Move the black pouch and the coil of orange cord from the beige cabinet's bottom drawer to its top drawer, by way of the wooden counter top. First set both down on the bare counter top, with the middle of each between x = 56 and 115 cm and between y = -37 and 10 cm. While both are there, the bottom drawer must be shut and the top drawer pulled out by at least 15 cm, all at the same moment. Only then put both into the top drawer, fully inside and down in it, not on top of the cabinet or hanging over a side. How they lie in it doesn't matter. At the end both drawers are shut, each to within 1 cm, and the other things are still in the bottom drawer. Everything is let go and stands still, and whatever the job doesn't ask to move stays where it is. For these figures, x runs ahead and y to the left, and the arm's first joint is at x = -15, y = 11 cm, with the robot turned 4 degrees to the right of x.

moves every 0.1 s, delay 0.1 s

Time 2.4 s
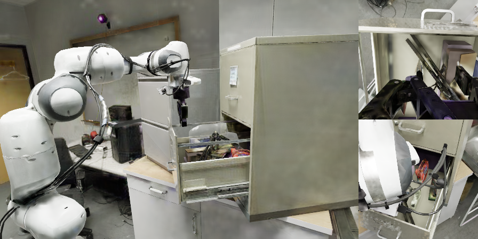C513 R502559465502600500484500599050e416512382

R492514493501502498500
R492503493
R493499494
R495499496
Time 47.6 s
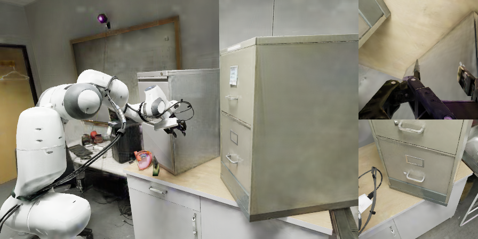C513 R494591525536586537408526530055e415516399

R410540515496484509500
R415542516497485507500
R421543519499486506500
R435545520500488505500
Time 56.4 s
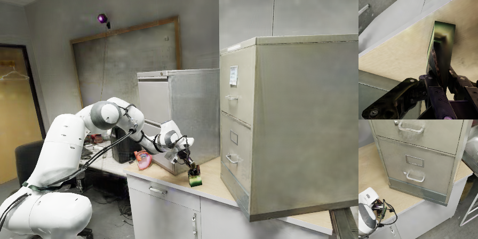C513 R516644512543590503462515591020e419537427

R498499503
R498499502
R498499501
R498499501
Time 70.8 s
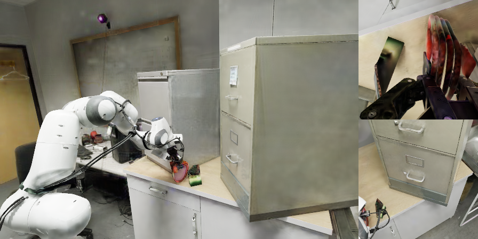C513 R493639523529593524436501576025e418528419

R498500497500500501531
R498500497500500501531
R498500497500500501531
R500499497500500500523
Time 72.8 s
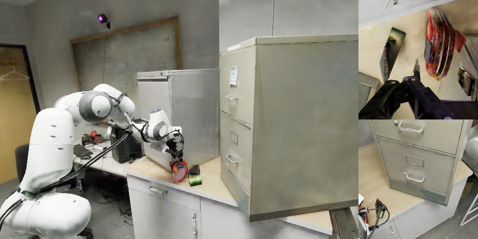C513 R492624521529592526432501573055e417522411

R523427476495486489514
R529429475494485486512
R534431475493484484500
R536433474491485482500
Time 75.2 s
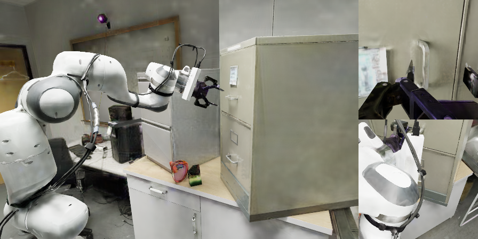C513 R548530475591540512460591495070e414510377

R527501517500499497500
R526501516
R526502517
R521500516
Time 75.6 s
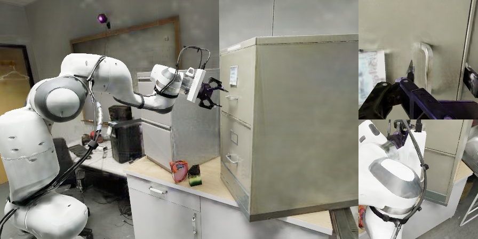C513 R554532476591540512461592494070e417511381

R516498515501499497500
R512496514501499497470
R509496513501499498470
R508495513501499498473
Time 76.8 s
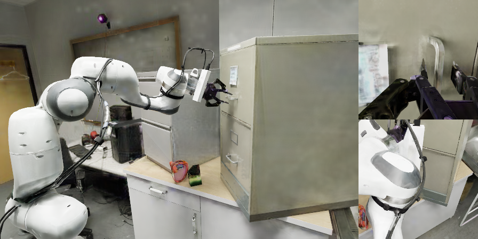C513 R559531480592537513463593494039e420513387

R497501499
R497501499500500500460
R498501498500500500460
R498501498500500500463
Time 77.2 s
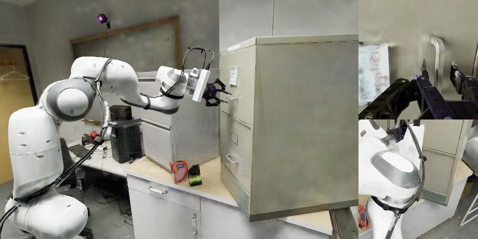C513 R558531480592537513463593495032e419513387

R498501497500500500473
R498501498500500500481
R498500498500500500488
R498501498500500500488
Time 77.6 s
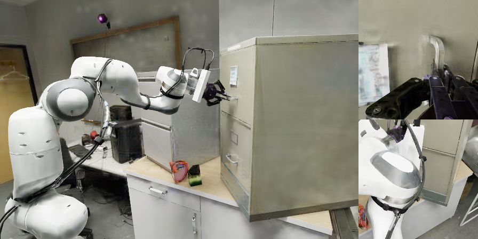C513 R558531480592537513463593495011e419513387

R498500498500500500488
R498501498
R498501498
R498501498
R498501498
R498501498
R498501498
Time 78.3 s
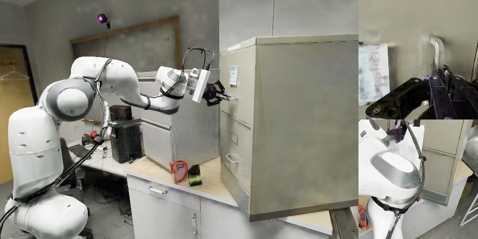C513 R558531480592537513463593495011e419513387

R498501498
R498501498
R498501498
R498501498
R498501498
R498501498
R489501496
R480501495
R464501492
R449501490
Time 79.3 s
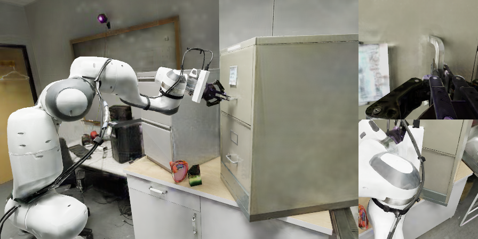C513 R557531480592536513465593495011e419513385

R435501488
R426501486499501503490
R421501485499500503490
R419501485
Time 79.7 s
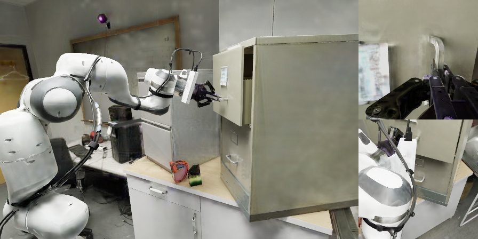C513 R544531478593536513465593495011e414510376

R419501485
R420501485
R420500486
R421500486
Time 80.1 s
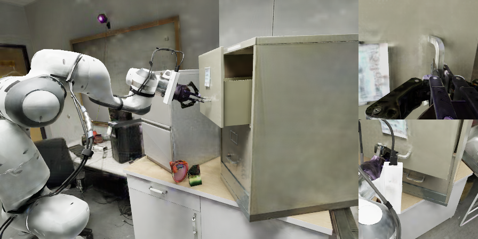C513 R525531475592537513464593494011e407509364

R422500486
R422500486
R423500486
R423500486
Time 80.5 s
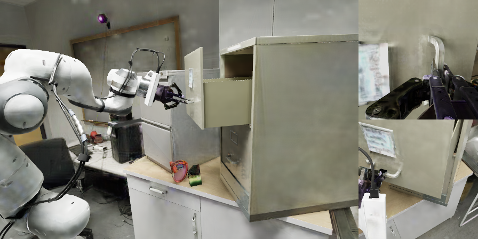C513 R506531472592536513464593494011e402511353

R423500486
R423500486
R424500487
R424500487
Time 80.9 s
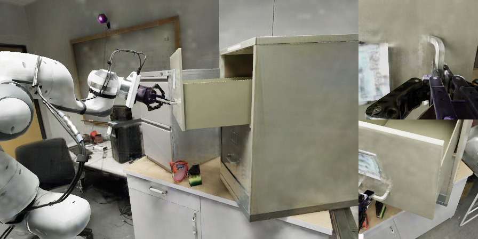C513 R485531469592536513465593494011e398513344

R429500488
R434500488
R443500490
R451500491
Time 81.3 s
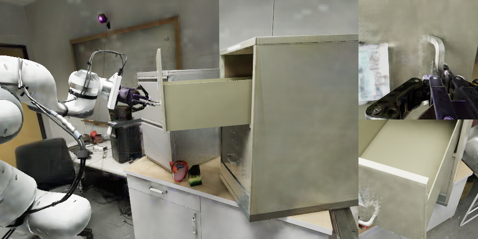C513 R470531467592536514465593494011e395515339

R465500493
R476500495
R484500497
R488500497499502503490
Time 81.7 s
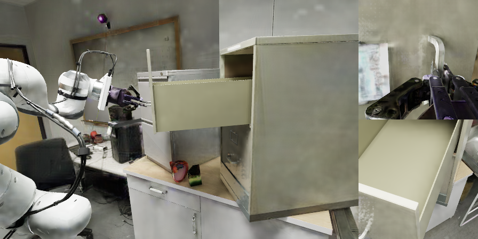C513 R462531466592535515465594494011e394516337

R489500497499502503490
R489500497499502503490
R489500497499502503490
R489500497499502503490
R489500497499502503540
R489500497499502503540
R489500497499502503540
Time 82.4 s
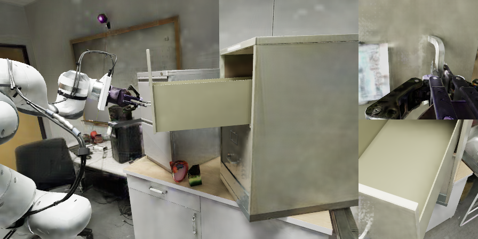C513 R462531466592535515465594495016e394516337

R492500498499502502535
R496500500499501502526
R500499502499501501517
R502498503499501501509
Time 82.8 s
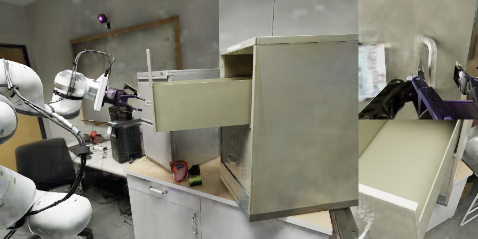C513 R459532465592537514463593495051e394516336

R502497503
R502498504
R502499504
R502500503
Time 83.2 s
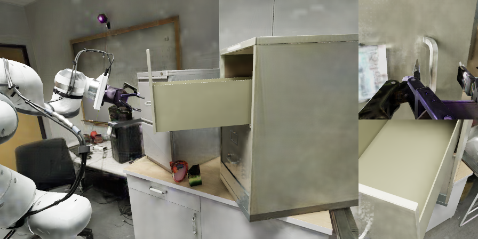C513 R459531465592538513463593495055e394516337

R502500502
hold
hold
R493499499501499501500
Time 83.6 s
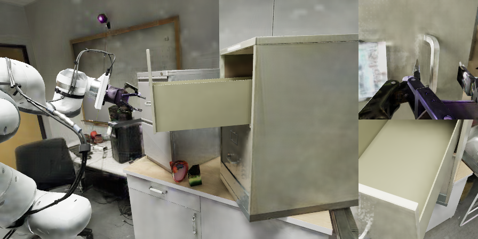C513 R460531466592538512462593494055e394515338

R486498499502499502500
R474507501506498506500
R466516501509497509500
R463536505515496516500
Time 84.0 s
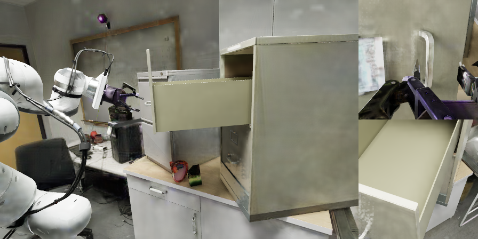C513 R455532467590541514459591495055e394515338

R464551509519494521500
R470569515522494527500
R476581518523494531500
R482587521523495535500
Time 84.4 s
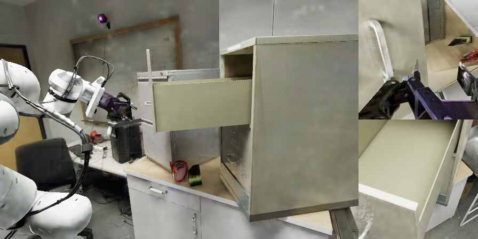C513 R445546471579556525441580507055e395516335

R484590524522496537500
R486591528520498539500
R486591531518500540500
R488592537515502540500
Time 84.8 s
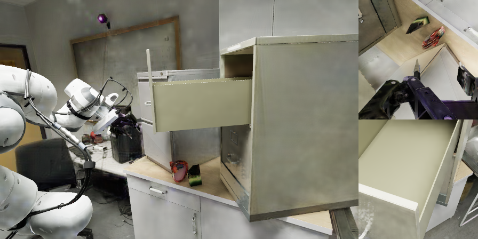C513 R443571479554574539416552518055e401516336

R491592543512504539500
R495589548509507534500
R498586551507510529500
R502578552504512522500
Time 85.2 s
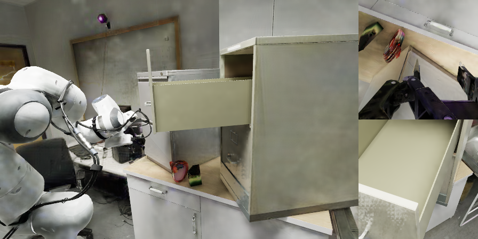C513 R442597490526584547405515526055e408512349

R505571552503513517500
R512560552502514512500
R517554552501515508500
R523542545501516504500
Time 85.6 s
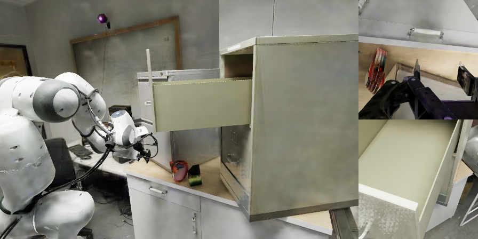C513 R444618503515588546408495540055e410510374

R527532540501516500500
R531516530502517497500
R533504521504517496500
R537488510505517494500
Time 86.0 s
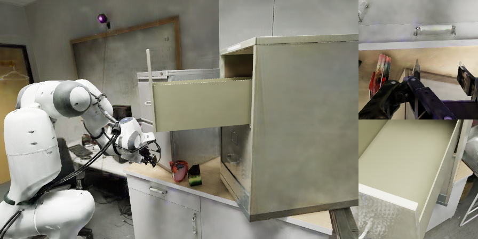C513 R452628512521589541416495554055e408513393

R540477502506518492500
R541471495506517492500
R539470490506516492500
R536476490505513493500
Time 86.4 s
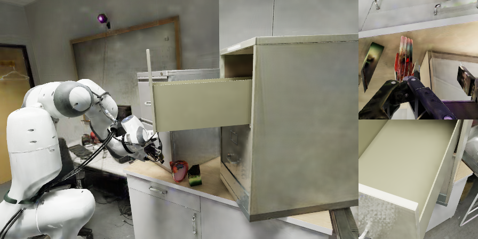C513 R466623514536584541426499568055e408514395

R534481490505512494500
R527494495504508496500
R522506500503506498500
R511509503502503499500
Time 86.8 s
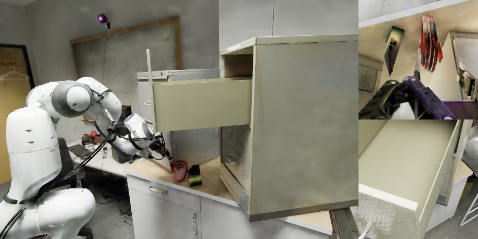C513 R478618512546580539434501575055e409514395

R504509505
R499505505
R498502504
R497500502
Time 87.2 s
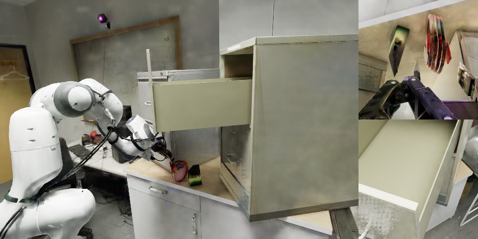C513 R481621512548579538436502577055e409515398

R496500502
R496500500
R497501499
R496502498
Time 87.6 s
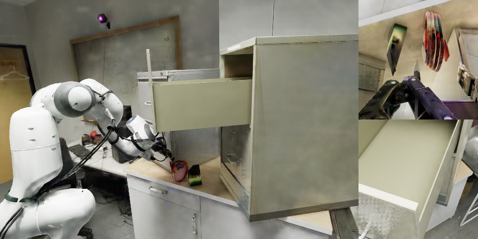C513 R481620513547579540436500577055e409515399

R496502497
R497502498
R498500498
hold
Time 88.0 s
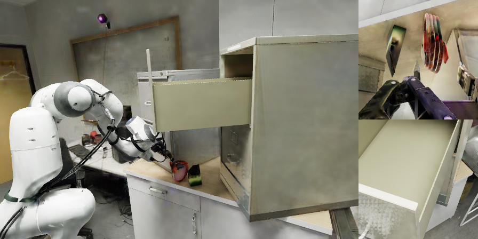C513 R480621513547579540436500577055e409515399

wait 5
R505508504500499500500
R510518509500498500500
R517531515499497500500
R523542521499497500500
R527547525498498499500
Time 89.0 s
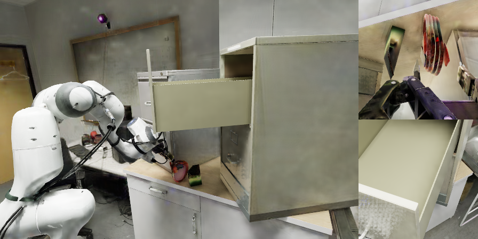C513 R482624514545579541434498575055e409517402

R529548529
R526542529
R523537527
R517526521
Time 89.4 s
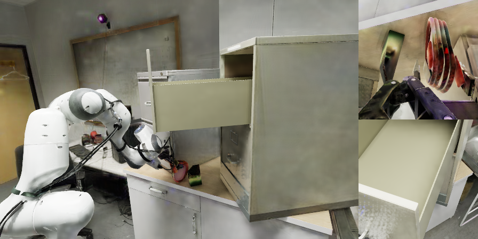C513 R488635518545579541434499575055e411523413

R512517516
R508510511
R505507509
R504507507500499500460
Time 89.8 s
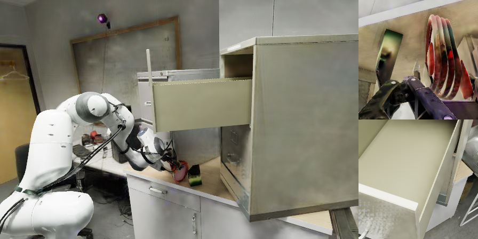C513 R490638521546579541434500575055e412526418

R504508506500499500460
R504508505500499500460
R503507503500499500460
R502504502500499500466
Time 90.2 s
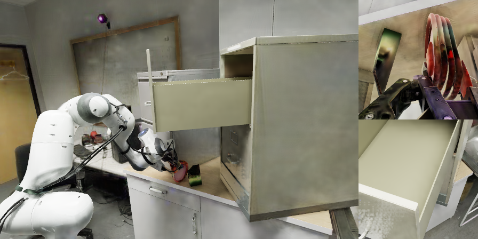C513 R491639523546579541433500574031e413527419

R500504500499500500472
R500504500499500500474
R499504499499501500474
R499504499500501500474
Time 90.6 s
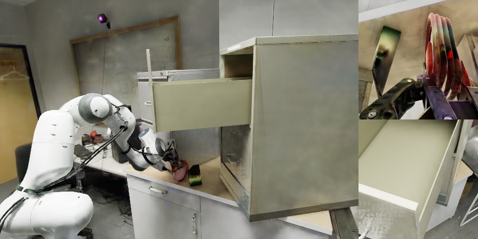C513 R492639523546579542433500574026e413528419

R499504499
R499504499
R499504499
R499504499
R499504499
R499504499
R499504499
R499504499
R499504499
R499504499
R499504499
R499504499
R495490498
R491477497499501500490
R486468495498501499490
R481460493497501498490
R477454490496501497490
R474453486496501497490
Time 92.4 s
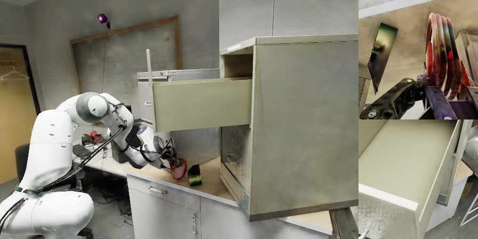C513 R489636524547579541432502573025e411526418

R470456482496502496490
R467459479496502496490
R463460477495502496490
R460461477494502496490
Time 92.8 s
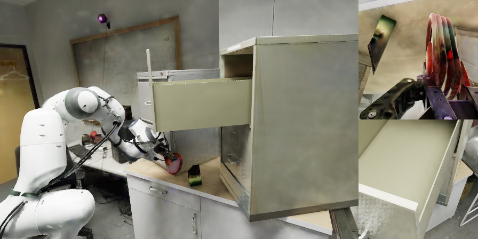C513 R481626524550578537432509572025e406521411

R453455477494502494490
R447450478494501493490
R440435482494500491490
R432422490495497491490
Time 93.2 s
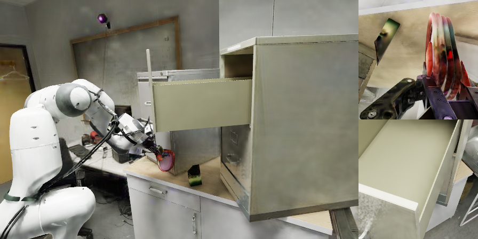C513 R468618520557577529434521572025e403516402

R431404503498494492490
R441392508500494492490
R461384511501494492490
R475381512501494492490
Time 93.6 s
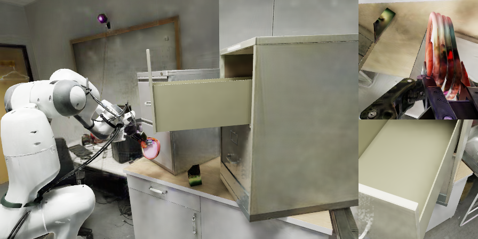C513 R445595524560574531431528566025e403512390

R486381514502494493490
R490381515503494494490
R495381515504494494490
R498381515504494494490
